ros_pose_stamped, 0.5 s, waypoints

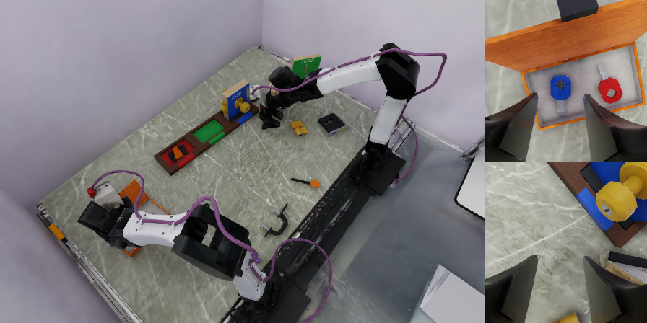R 386 -155 76, 57 39 -72, 68 -71 15, 57. L 428 429 75, 65 -12 -75, -18 -98 0, 56. Camera -47 446 939, 36 -41 -84, -75 -67 0
right_pose: {position: {x: 0.3859, y: -0.1554, z: 0.0758}, orientation: {x: -0.851, y: -0.371, z: -0.365, w: 0.071}}
right_gripper: {position: 0.0567}
left_pose: {position: {x: 0.4280, y: 0.4295, z: 0.0752}, orientation: {x: 0.933, y: -0.082, z: 0.350, w: 0.033}}
left_gripper: {position: 0.0561}

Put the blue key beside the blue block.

right_pose: {position: {x: 0.3851, y: -0.1555, z: 0.0763}, orientation: {x: -0.851, y: -0.372, z: -0.365, w: 0.072}}
right_gripper: {position: 0.0565}
left_pose: {position: {x: 0.4243, y: 0.4313, z: 0.0627}, orientation: {x: 0.937, y: -0.078, z: 0.340, w: 0.030}}
left_gripper: {position: 0.0558}
